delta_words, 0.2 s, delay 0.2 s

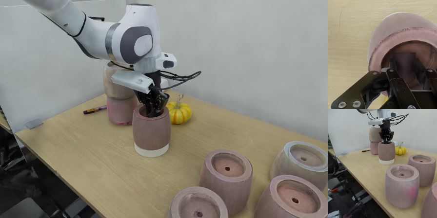R -39 401 626, 5 100 5, -80 2 60, 31. Camera 556, 0 52 85, 100 0 0

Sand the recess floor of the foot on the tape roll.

R left 2 away 4 tipaway 0 close 31
